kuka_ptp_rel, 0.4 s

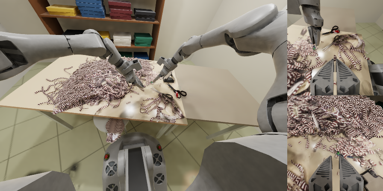R joints 57 -33 -151 -62 92 -18 43, 640 -232 56, 18 39 -90, 80 -59 -10, 29. L joints -32 37 91 -97 -50 40 -41, 506 -89 118, -1 -59 -81, -100 1 0, 7. Base. Head -10 51. Camera 47 13 592, 61 -16 -77, -15 -98 9

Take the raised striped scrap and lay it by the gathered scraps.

R: PTP_REL {A1 -2.59, A2 -9.26, A3 1.92, A4 -5.23, A5 -6.16, A6 21.79, A7 7.06}
R: GRIP(30.5)
L: GRIP(3.3)
